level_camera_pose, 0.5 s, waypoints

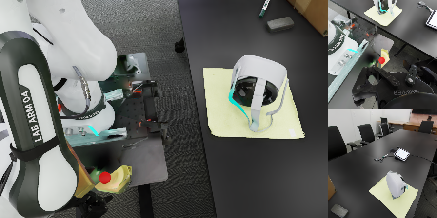R -154 687 141, 45 84 31, 63 -5 -77, 82. Camera 955, 0 89 46, 100 -1 0
R462672285545584531563495423082

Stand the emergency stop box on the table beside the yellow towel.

R461674289544582536563500423082
